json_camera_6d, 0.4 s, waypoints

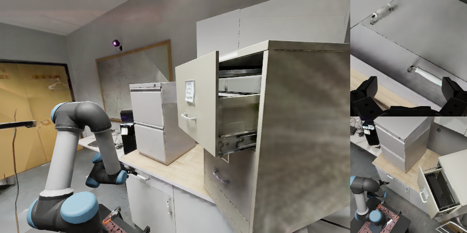R -317 434 1037, 57 62 55, -82 39 41, 85. Camera 669, -6 -97 -23
{"arm": {"position": [-0.317, 0.434, 1.037], "rotation": [-0.041, 0.685, -0.727, -0.823, 0.389, 0.413], "gripper": 0.085}}

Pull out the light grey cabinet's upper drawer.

{"arm": {"position": [-0.311, 0.331, 1.122], "rotation": [-0.202, 0.897, -0.393, -0.782, 0.094, 0.617], "gripper": 0.085}}
